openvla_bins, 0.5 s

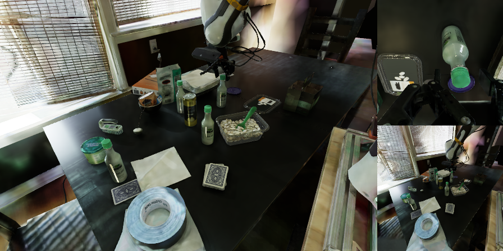R 159 -228 910, 25 65 72, -71 -39 59, 60. Camera 520, -5 -80 -59

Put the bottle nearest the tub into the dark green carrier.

128 128 128 128 128 128 162
